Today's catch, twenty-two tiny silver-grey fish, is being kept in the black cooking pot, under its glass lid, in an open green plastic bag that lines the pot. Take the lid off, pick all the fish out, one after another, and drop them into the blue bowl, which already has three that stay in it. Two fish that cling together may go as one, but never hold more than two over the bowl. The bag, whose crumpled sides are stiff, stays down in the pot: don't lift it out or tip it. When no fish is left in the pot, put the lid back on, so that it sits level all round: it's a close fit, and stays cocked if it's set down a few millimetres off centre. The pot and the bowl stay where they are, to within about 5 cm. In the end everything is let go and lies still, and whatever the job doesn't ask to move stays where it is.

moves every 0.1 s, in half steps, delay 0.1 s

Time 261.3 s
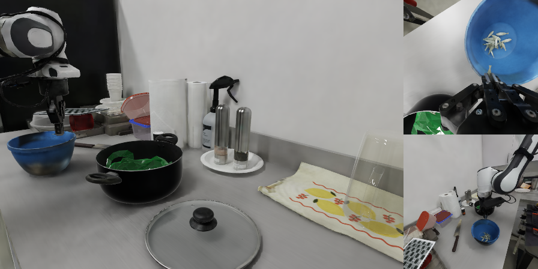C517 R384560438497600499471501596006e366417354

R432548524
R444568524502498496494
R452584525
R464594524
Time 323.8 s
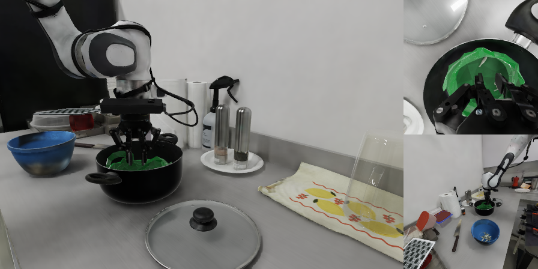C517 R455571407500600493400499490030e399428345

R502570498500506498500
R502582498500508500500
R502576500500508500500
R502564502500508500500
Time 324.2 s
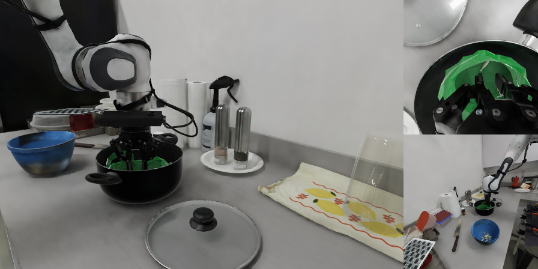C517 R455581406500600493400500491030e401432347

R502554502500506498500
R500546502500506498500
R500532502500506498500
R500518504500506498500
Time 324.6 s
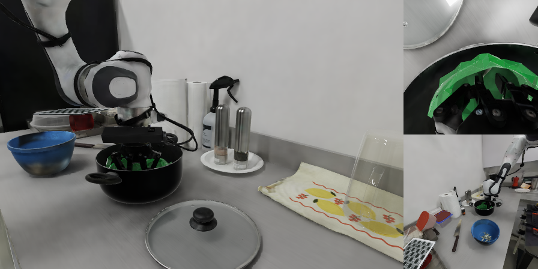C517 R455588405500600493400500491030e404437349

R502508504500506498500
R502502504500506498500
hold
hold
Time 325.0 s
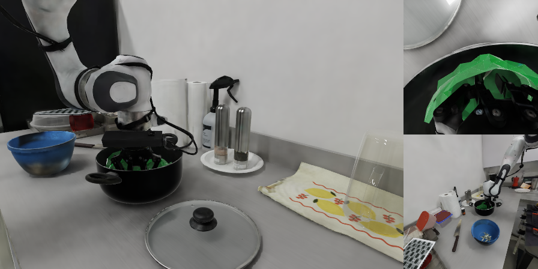C517 R455589405500600493400500492030e405438350

R498504502
R498508502
R500506496
R501506490
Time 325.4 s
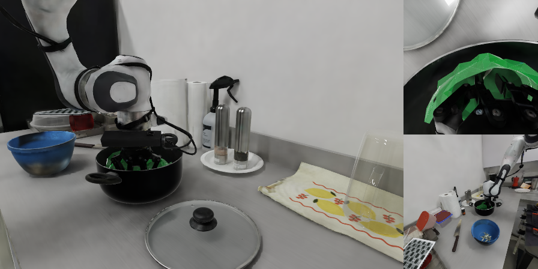C517 R455590406501600493400500494030e405438350

R502502484
R502502480
R498500484
R496500486
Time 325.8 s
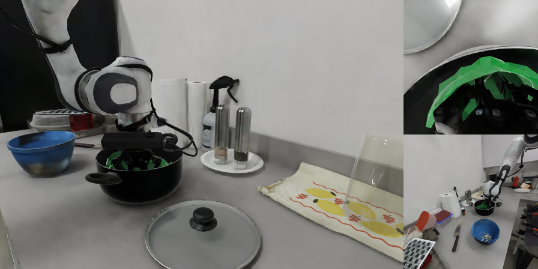C517 R456590404501600493400501494030e405438350

R493500489
R493500491
R493500491
R493500491
R493500491
R495500492
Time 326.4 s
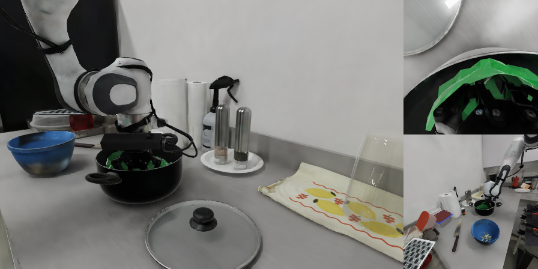C517 R455591403501600493400501494030e405438350

R497504494
R497508494
R499506494500498502470
R500504496500498502470
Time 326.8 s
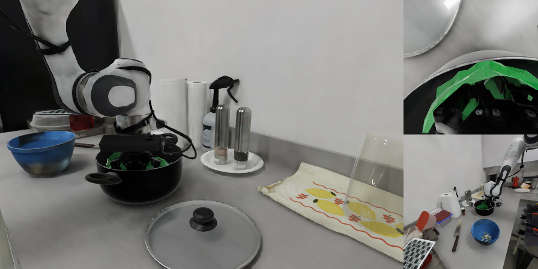C517 R455591403501600493400501494028e406438350

R500504498500498502474
R500506498498498502485
R498480504500498502492
R497454510500498502493
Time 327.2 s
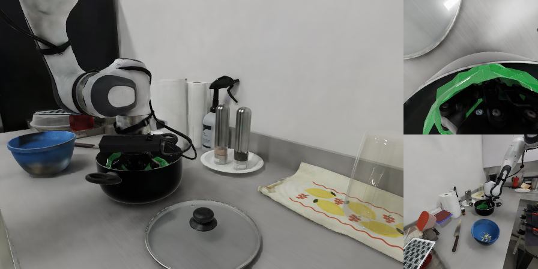C517 R455591402501600493400501494007e405438349

R494420521500498502493
R489390531502498502494
R476378557502500504494
R464378578505500506494
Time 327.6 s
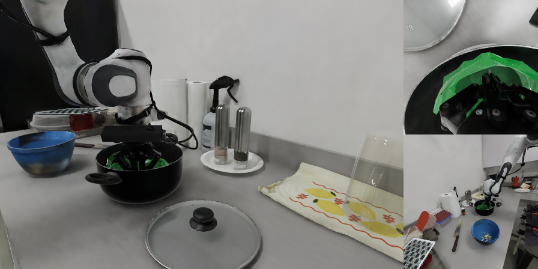C517 R456581407503600495400502494006e403434348

R454388594505500506494
R451396604505500506494
R457410599503500506494
R460418597503502506494
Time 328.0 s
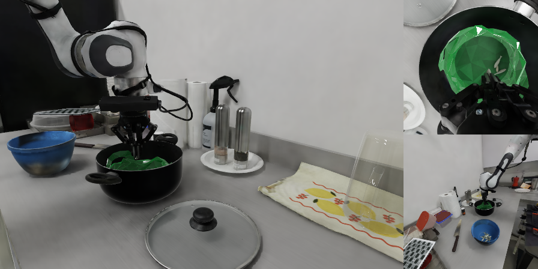C517 R451568419502600499400502492006e397428347

R471442568501504506494
R482464538498506504494
R488482517498506504494
R491490507498506504494
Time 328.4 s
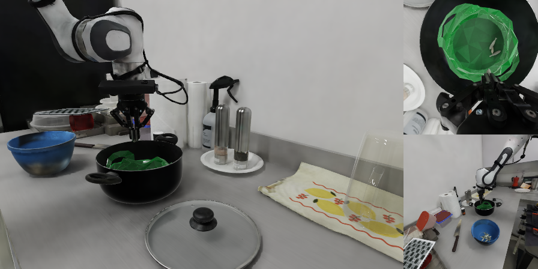C517 R448560429502600501400502491006e394427348

R490490505498506504494
R490490505498506504494
R493490507498504504494
R495490507
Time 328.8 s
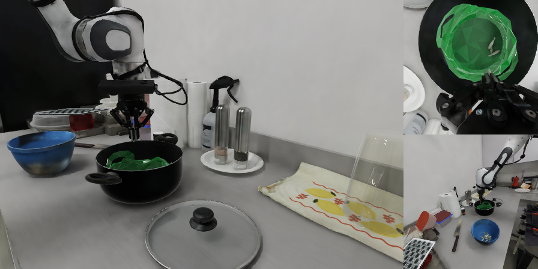C517 R448560429501600500400501493006e394427348

R496492504
R498496502
hold
hold
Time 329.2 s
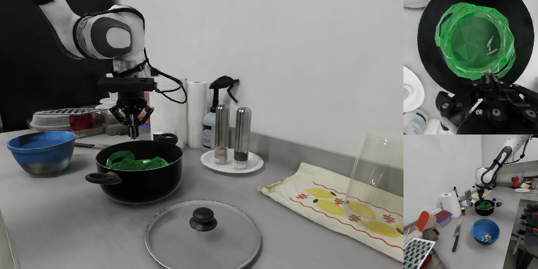C517 R447559430500600500400500494006e394426349

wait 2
R476502503
R451502507500502500494
R425502512500504500494
R409500514
R403496515502504498494
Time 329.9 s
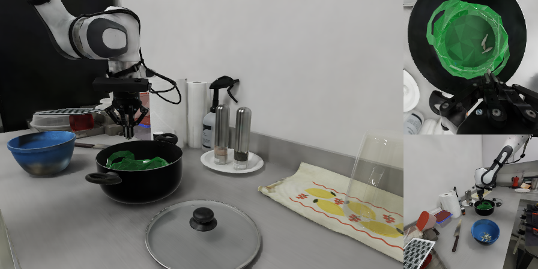C517 R440560432499600499400499495006e391425349

R403494513502504498494
R405496512504506498494
R407496510504506498494
R409498512506506497494
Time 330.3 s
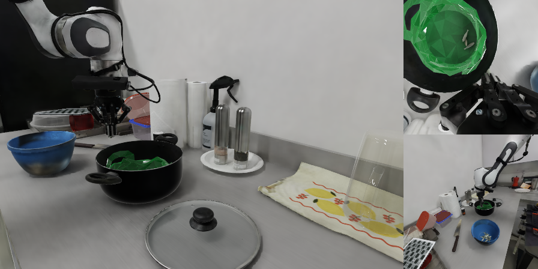C517 R426559435499600498400499498006e386423351

R409498512506504497494
R409498512506504497494
R407498512504504498494
R407498514504504498494
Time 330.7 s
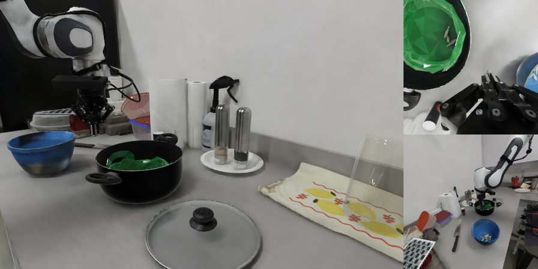C517 R412560437499600498400499500006e382421351

R407496514506504497494
R409496516506504497494
R411498514506504497494
R411498514506504497494
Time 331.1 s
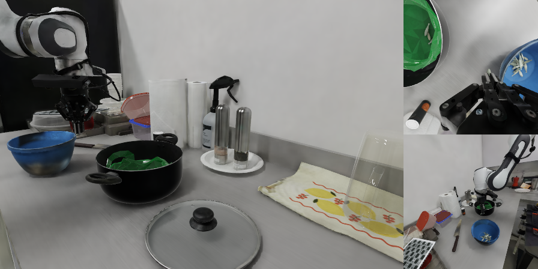C517 R398559439499600497400499502006e377420353

R411500514506504497494
R411508516506504497494
R413518516506504497494
R421534515506504495494
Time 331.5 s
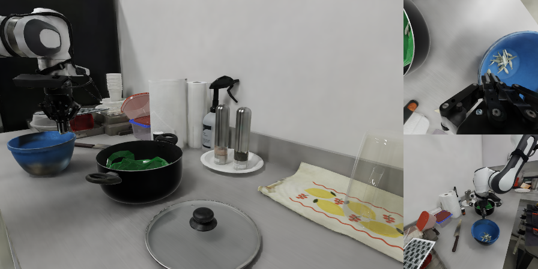C517 R385560442498600498400498505006e373419354

R429548514504502496494
R441568514504502498494
R451584515
R466594516506502499494
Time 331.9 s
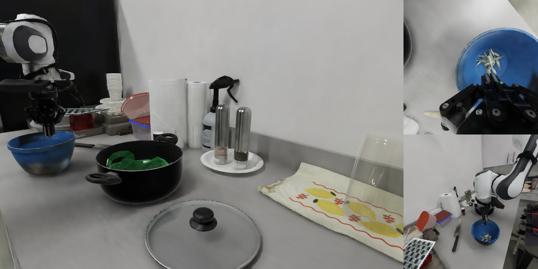C517 R374566443500600497400500507006e371421359

R473598515506502499494
R484572516
R492544517
R508496517504500500514
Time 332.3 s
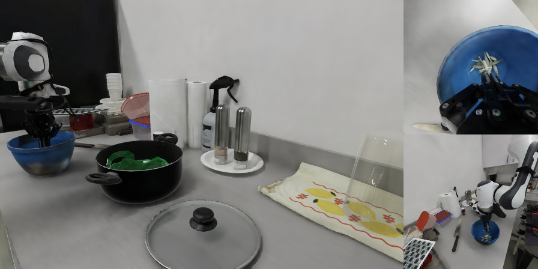C517 R370576442499600498400499509006e372425364

R520458516504502500514
R533434508502502500513
R542416495
R553416484498500502500
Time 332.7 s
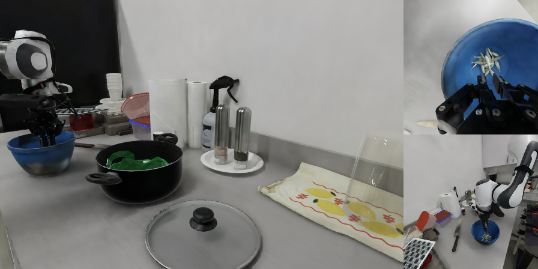C517 R374571444499600498401500512020e372424362

R562422475
R571442464498500502500
R576458458498500504500
R579478451
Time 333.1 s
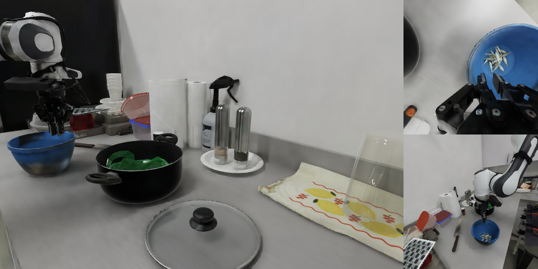C517 R385561442499600497401500515020e373419355

R579488451496498504500
R579496451
R580498455496498504500
R582498457
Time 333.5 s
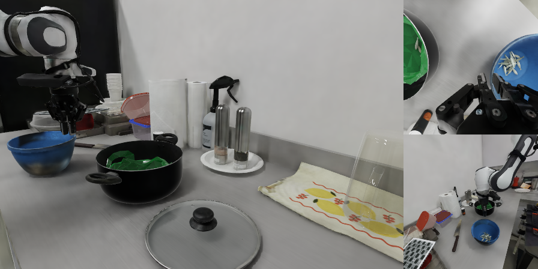C517 R397559435497600496401498517020e376418351

R586498456498500504500
R588496458
R590496460498500502500
R591496464
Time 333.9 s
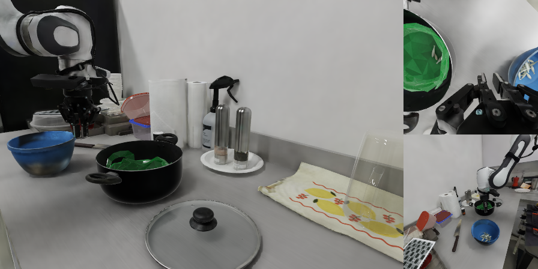C517 R410560429496600494402497519020e379418349

R591496464498498502500
R589500466498498504500
R589502466498500504500
R589514468
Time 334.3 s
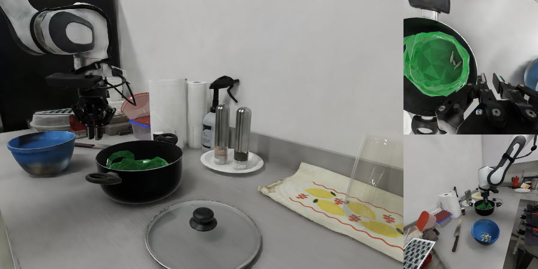C517 R423558422496600493402497521020e382419346

R588526472499500506500
R563528483499498506500
R555538488499498506500
R547544493
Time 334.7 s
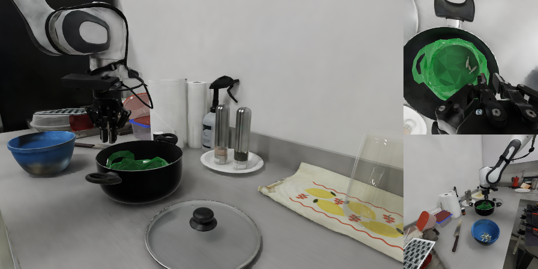C517 R434560417495600492403497524020e386420346

R544546493
R538540496
R534538498500496502500
R532536501
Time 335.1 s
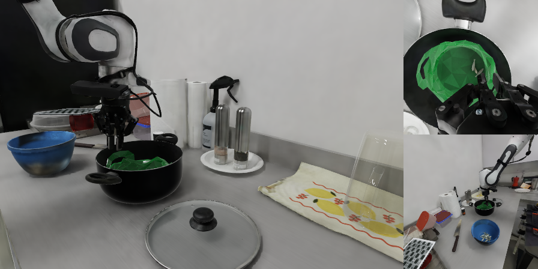C517 R438564416493599491403495525020e390423347

R530534501
R528532501
R528532499
R528530499502494500500
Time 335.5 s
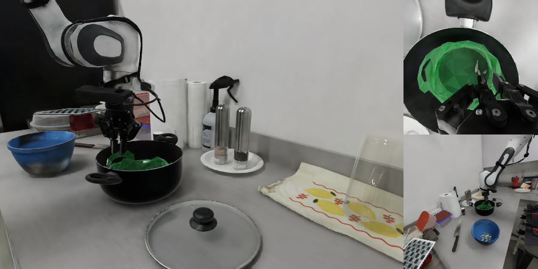C517 R440566415492599491403495525020e391425348

R528530499
R526530501
R523526504
R521522504502494498500
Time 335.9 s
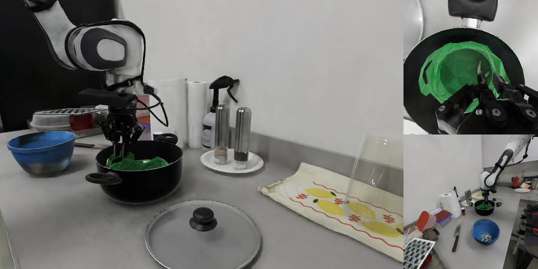C517 R441569414491599490404494526020e393426349

R519518504502494498500
R517516504502494498500
R517516504502494498500
R516516502502494498500
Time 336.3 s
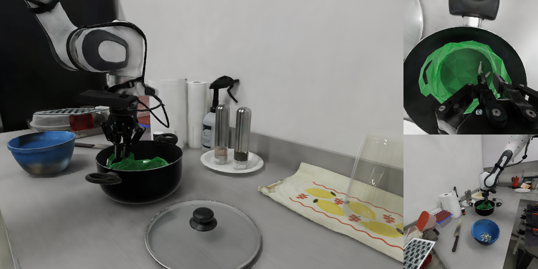C517 R442569414491599490404494526020e394427349

R514514502502494498500
R510512503
R506506503
hold
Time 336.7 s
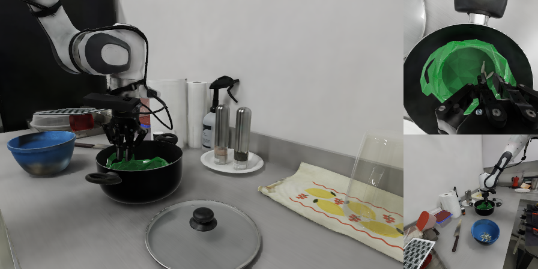C517 R444571414492599490403495523020e395428349

hold
R496496502
R496496500
R496496500
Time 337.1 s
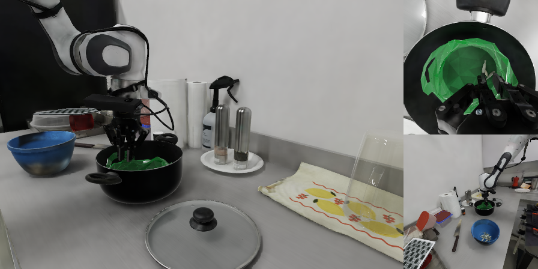C517 R444571415493599491403495523020e395428350

R496496500
R496498500
R496498498
R498498498
R498498496
R498498496
R498522496496506500500
R497546494494510503500
R495566492490512503500
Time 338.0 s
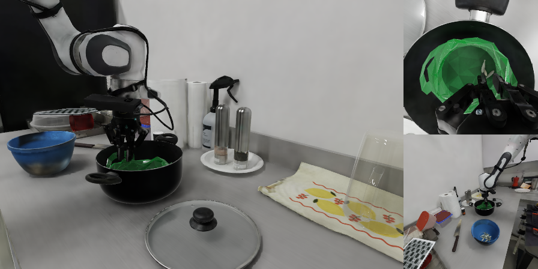C517 R443572415492599490403494524020e396429350

R497582494490514503500
R504580498492510501500
R506572501494508499500
R506564501496506496500
